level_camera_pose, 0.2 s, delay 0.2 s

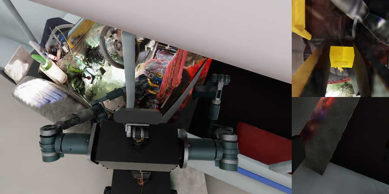R 398 1126 586, -2 100 3, 100 2 0, 80. L -30 1229 705, -3 99 17, -31 15 -94, 21. Camera 1263, 1 88 47, 100 -1 0
R599781396498600503600502500080 L492807426497599517469515406021

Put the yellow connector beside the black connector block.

L492809426497599517470515406014
